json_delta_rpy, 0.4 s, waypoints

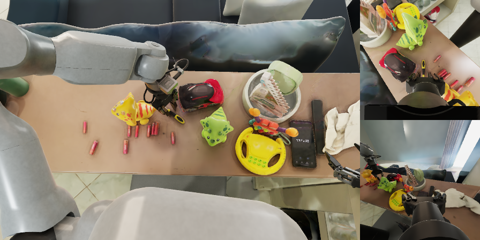R 292 -447 182, 75 31 -58, 38 -93 -1, 89. L 390 46 17, -15 -23 -96, -83 56 0, 29. Camera 115 -18 892, 28 3 -96, 13 -99 0

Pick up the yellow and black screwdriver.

{"left": {"position": {"x": -0.7, "y": -2.4, "z": -7.0}, "rotation": {"roll": -0.1, "pitch": 0.0, "yaw": 0.1}, "grip": 0.32}}
